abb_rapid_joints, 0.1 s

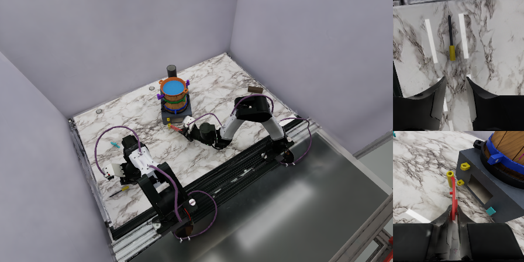R joints 57 125 50 67 28 -8, 342 75 44, 87 47 -14, 49 -85 19, 8. L joints 4 78 44 -46 -37 -78, 226 400 55, 8 61 -79, 100 -9 3, 38. Camera -183 311 940, 45 -29 -85, -54 -84 0
T_ROB_R: MoveAbsJ [57.1,124.6,49.7,66.7,28.3,-8.0], vmax, fine, tool0;
T_ROB_R: g_MoveTo 8.0;
T_ROB_L: MoveAbsJ [4.1,78.5,43.9,-46.4,-37.1,-78.2], vmax, fine, tool0;
T_ROB_L: g_MoveTo 37.8;

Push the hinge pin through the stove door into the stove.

T_ROB_R: MoveAbsJ [57.1,124.6,49.7,66.8,28.4,-8.0], vmax, fine, tool0;
T_ROB_R: g_MoveTo 0.0;
T_ROB_L: MoveAbsJ [4.6,80.8,43.6,-46.5,-41.4,-80.8], vmax, fine, tool0;
T_ROB_L: g_MoveTo 37.4;
